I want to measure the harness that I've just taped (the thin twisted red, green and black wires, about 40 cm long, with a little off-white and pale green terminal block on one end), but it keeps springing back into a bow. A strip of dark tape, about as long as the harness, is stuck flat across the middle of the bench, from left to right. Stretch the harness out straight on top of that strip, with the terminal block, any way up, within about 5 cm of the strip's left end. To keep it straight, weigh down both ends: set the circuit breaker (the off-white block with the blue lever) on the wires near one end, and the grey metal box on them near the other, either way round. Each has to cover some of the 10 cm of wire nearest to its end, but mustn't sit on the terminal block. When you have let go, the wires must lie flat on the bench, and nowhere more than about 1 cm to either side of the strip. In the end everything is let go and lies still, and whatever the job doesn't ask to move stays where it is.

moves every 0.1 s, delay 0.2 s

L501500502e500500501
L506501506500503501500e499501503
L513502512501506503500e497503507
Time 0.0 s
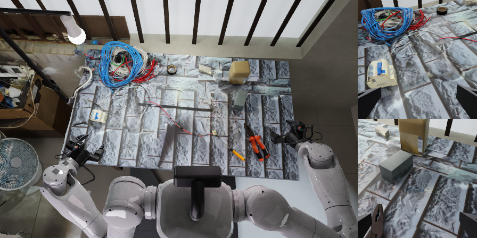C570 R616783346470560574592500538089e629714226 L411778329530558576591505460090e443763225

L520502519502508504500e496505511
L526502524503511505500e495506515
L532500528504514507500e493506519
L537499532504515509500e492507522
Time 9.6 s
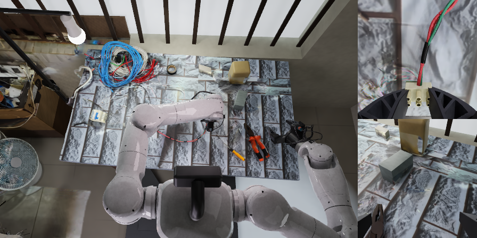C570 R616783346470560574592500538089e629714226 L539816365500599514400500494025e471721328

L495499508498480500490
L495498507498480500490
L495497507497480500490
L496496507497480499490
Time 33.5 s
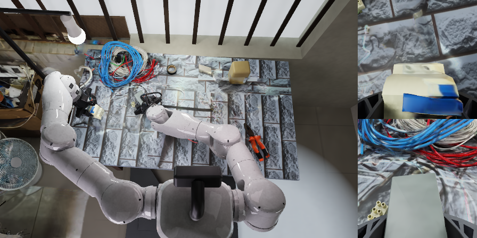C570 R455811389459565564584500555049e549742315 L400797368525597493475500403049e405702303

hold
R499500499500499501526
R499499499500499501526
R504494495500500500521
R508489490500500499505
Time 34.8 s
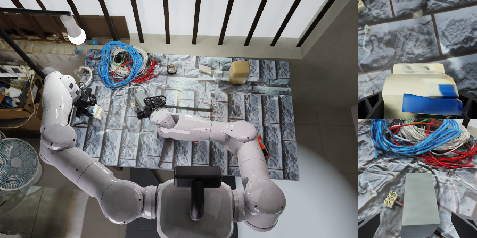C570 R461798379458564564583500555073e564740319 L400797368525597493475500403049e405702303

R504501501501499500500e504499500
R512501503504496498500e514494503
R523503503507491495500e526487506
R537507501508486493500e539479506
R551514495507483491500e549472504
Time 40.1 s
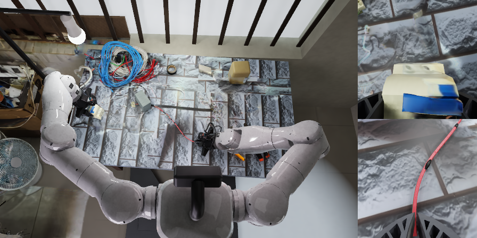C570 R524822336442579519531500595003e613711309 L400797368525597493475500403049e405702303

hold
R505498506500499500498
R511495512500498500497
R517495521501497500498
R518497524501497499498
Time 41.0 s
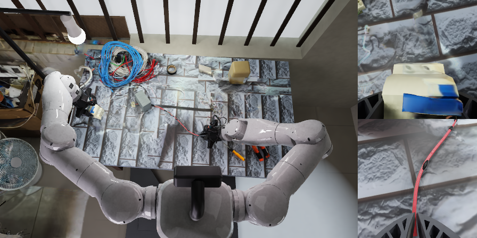C570 R532820346440579514524501597003e614708309 L400797368525597493475500403049e405702303

R515500526501496500497
R515500527501496500498
R514500528501497499498
R513500527501497499497
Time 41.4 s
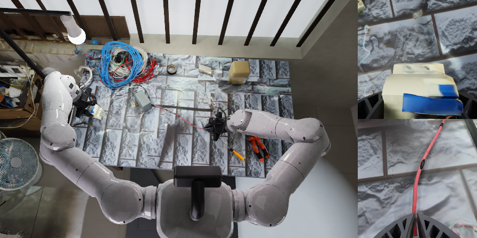C570 R538820355439578511518501598004e611708311 L400797368525597493475500403049e405702303

R511499527500497500497
R511500528500497500497
R509500527501497499497
R507501524501497499497
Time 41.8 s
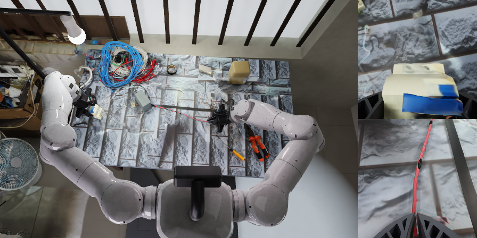C570 R542820366439579508513501599004e607710314 L400797368525597493475500403049e405702303

R505501519
R504501517500499500497
R503501514500498500497
R502501513
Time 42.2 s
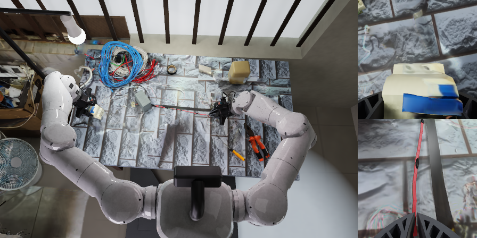C570 R544820373439579506510501599004e603712317 L400797368525597493475500403049e405702303

R501501510
R501500508500499500497
R501500507
R502501506
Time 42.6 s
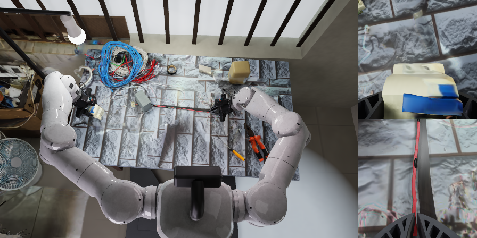C570 R545820377439579505508501600004e600715318 L400797368525597493475500403049e405702303

R503501504
R505501503
R506501502
R506502500
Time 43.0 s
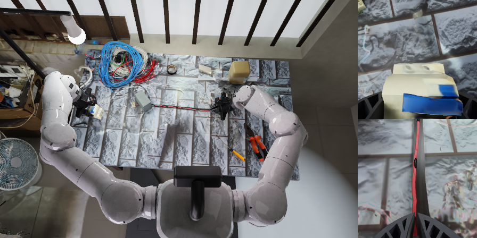C570 R545821379438579504508501600004e599716319 L400797368525597493475500403049e405702303

R504502500
R504501501
R503500501
R502500501
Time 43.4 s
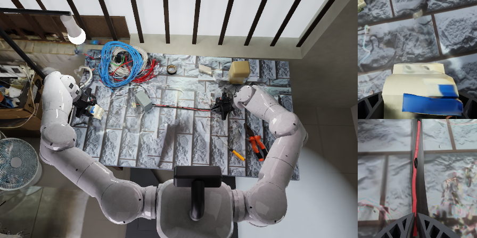C570 R546821379438579505508501600004e599716319 L400797368525597493475500403049e405702303

R502500501
R502500501
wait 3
L503500502500499499490e500500500
L512499508502499497490e502500503
L526498517504498495490e505499506
L540497526505497493490e509498510
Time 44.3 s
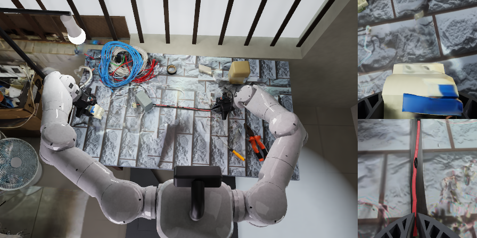C570 R547821379439579505508500600004e599716319 L402797369527596495476502403049e406702304

L553494533506496491490e512498513
L563491538507495490490e515497515
L571489540507494488490e517496517
L578486542507492487490e520496518
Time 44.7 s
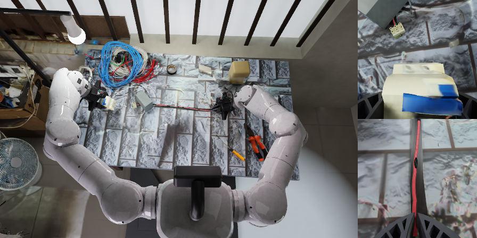C570 R547821379439579505508500600004e599716319 L421795383538592506484513402049e410701308

L583484541506491486490e523495519
L587481539505490486490e526495520
L586482536503489486490e528495520
L586483531502488486490e531495519
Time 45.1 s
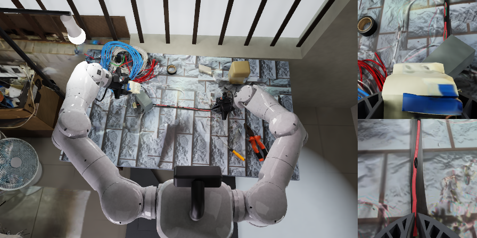C570 R547821379439579505508500600004e599716319 L453788402554581523504524403049e418699316

L584486526500487488490e533494518
L581490520497486490490e535494517
L577494514495486492490e537494515
L571501506494486494490e537494513
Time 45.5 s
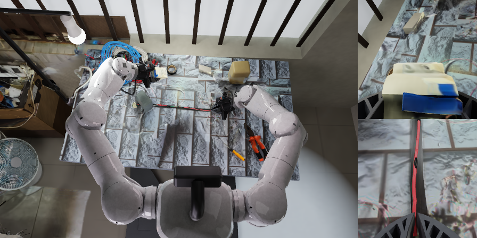C570 R547821379439579505508500600004e599716319 L486782416561570536530522407049e431697323

L565507499492486497490e538494511
L558513490490487500490e538494509
L553517484490487502490e538494507
L546522477489488504490e537495505
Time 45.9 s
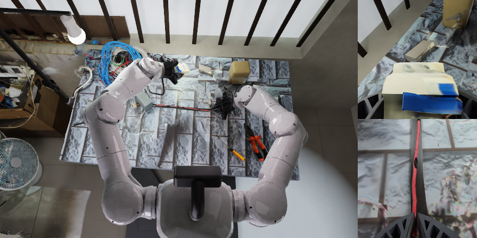C570 R547821379439579505508500600004e599716319 L512785418556571542552509415049e445695328

L538525470488489506490e537495503
L532526465489491508490e535495501
L525526462489493509490e533496499
L519525460489494510490e531497498
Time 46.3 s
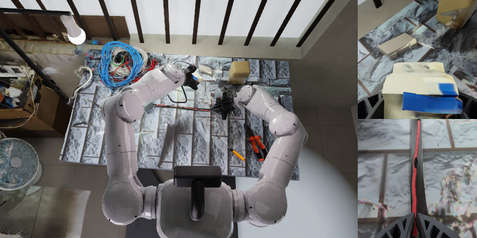C570 R547821379439579505508500600004e599716319 L527795407543582538567499426049e460694330

L513523461490495511490e529497497
L510520462491496510490e526497496
L506517465493497510490e522497496
L503514469494498509490e519498496
